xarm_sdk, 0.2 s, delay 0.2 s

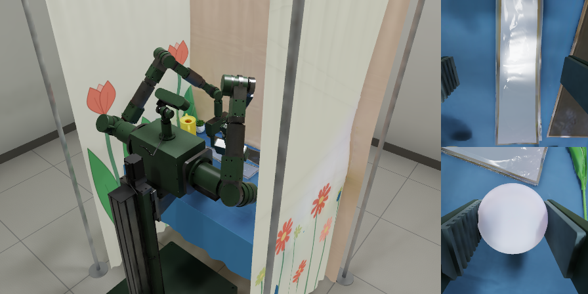R 352 -78 151, 40 11 -91, 25 -97 -1, 45. L 481 140 113, 1 0 -100, 100 -2 1, 86. Camera -865 -1010 1289, 63 53 -56, 64 -76 0
right.set_servo_cartesian([351.6, -77.8, 150.6, -179.7, -24.7, 14.4])
right.set_gripper_position(445)
left.set_servo_cartesian([481.2, 140.2, 113.2, 179.7, -0.1, 89.1])
left.set_gripper_position(850)

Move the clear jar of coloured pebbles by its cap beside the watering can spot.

right.set_servo_cartesian([349.1, -77.7, 149.7, -179.9, -25.0, 15.2])
right.set_gripper_position(297)
left.set_servo_cartesian([481.4, 140.1, 113.2, 179.7, -0.1, 89.1])
